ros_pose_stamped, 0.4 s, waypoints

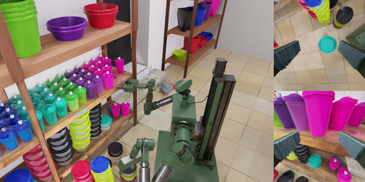R 635 -264 537, 98 -14 -14, -14 -99 0, 86. L 416 469 385, 28 -2 -96, -66 -73 -18, 86. Base. Head -33 28. Camera 211 1239 1535, 15 -81 -56, -98 -18 0
right_pose: {position: {x: 0.6351, y: -0.2638, z: 0.5368}, orientation: {x: 0.755, y: -0.051, z: 0.652, w: 0.047}}
right_gripper: {position: 0.0860}
left_pose: {position: {x: 0.4165, y: 0.4694, z: 0.3848}, orientation: {x: -0.921, y: 0.364, z: -0.134, w: 0.045}}
left_gripper: {position: 0.0860}
base: {forward: 0.0000, left: 0.0000, turn_left: 0.000}
head: {pan: -0.576, tilt: 0.489}

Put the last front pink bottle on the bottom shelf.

right_pose: {position: {x: 0.6357, y: -0.2567, z: 0.5504}, orientation: {x: 0.755, y: -0.051, z: 0.652, w: 0.047}}
left_pose: {position: {x: 0.4164, y: 0.4694, z: 0.3856}, orientation: {x: -0.920, y: 0.365, z: -0.133, w: 0.045}}
base: {forward: -0.0002, left: 0.0000, turn_left: -0.001}
head: {pan: -0.572, tilt: 0.486}
